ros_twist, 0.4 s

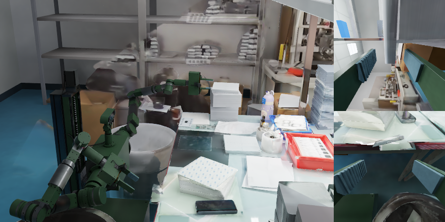R 303 -430 38, 80 0 -60, -1 -100 -1, 86. L 624 627 194, 100 -8 0, 0 0 -100, 52. Base. Camera 608 -1779 873, -11 93 -34, 99 12 0

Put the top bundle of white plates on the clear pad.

right_twist: {linear: {x: 0.000, y: 0.000, z: 0.000}, angular: {x: 0.00, y: 0.00, z: 0.00}}
right_gripper: {position: 0.086}
left_twist: {linear: {x: 0.024, y: -0.002, z: -0.003}, angular: {x: 0.00, y: 0.00, z: 0.00}}
left_gripper: {position: 0.052}
cmd_vel: {linear: {x: 0.000, y: 0.000}, angular: {z: 0.000}}
